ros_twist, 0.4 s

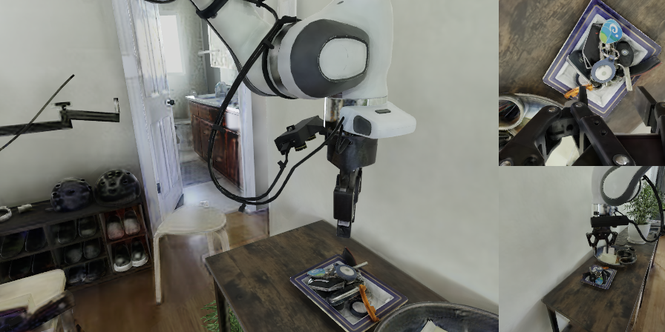R 623 -31 166, 0 1 -100, 78 62 0, 50. Camera 291 -365 433, 40 86 -33, 90 -44 -5

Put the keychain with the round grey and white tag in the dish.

twist: {linear: {x: 0.000, y: 0.000, z: 0.000}, angular: {x: 0.00, y: 0.00, z: 0.00}}
gripper: {position: 0.050}
